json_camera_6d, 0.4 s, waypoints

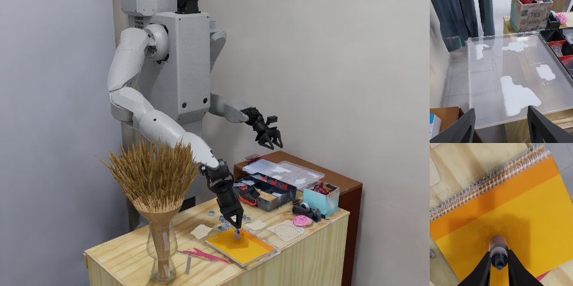R 73 269 1584, 33 86 38, 19 34 -92, 16. L 279 16 2173, 48 67 -56, -84 18 -51, 51. Base. Camera 884, 0 -94 -34
{"right": {"position": [0.073, 0.269, 1.584], "rotation": [0.926, -0.374, 0.054, 0.189, 0.336, -0.922], "gripper": 0.016}, "left": {"position": [0.279, 0.016, 2.173], "rotation": [0.245, -0.718, -0.652, -0.840, 0.179, -0.512], "gripper": 0.051}, "base": [0.000, 0.000, 0.000]}

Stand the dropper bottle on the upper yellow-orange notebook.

{"right": {"position": [0.075, 0.274, 1.587], "rotation": [0.925, -0.375, 0.056, 0.192, 0.337, -0.922], "gripper": 0.012}, "left": {"position": [0.279, 0.016, 2.173], "rotation": [0.245, -0.719, -0.650, -0.839, 0.180, -0.514], "gripper": 0.050}, "base": [0.000, 0.000, 0.000]}
